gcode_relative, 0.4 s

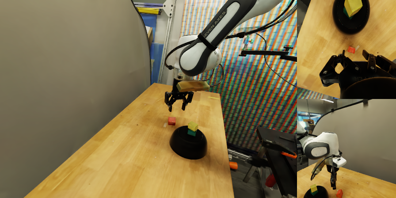R 592 -134 108, 2 2 -100, 74 68 3, 66. Camera 459 462 463, 40 -80 -45, -89 -46 3

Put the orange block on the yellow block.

G91 G1 X8.6 Y-7.6 Z-13.7 A-0.1 B-0.1 C-9.0 S66.5
